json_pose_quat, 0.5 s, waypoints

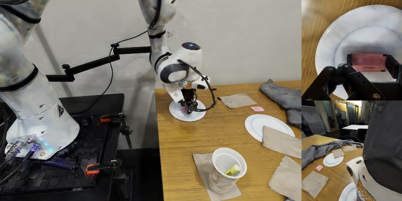R 511 228 20, 5 11 -99, -32 94 9, 59. Camera 327 -367 572, 1 78 -63, 100 -6 -6
{"arm": {"position": [0.511, 0.228, 0.020], "rotation": [0.032, -0.158, 0.986, 0.049], "gripper": 0.059}}

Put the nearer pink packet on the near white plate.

{"arm": {"position": [0.515, 0.230, 0.017], "rotation": [0.043, -0.167, 0.984, 0.053], "gripper": 0.072}}
